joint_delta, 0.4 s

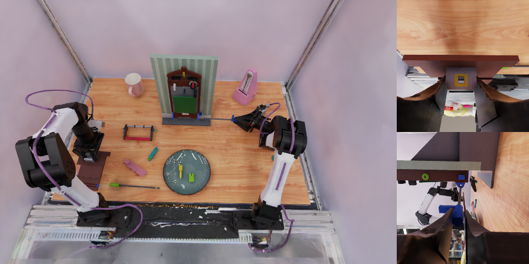R joints -15 138 60 84 -74 96, 439 -244 86, 51 86 1, 0 1 -100, 15. L joints 16 98 70 -68 -4 19, 225 392 91, -14 4 -99, -6 -100 -3, 40. Camera -120 -49 917, 50 -1 -86, 1 -100 2

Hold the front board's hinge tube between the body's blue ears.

R500500500500500500485 L357334501518545355460
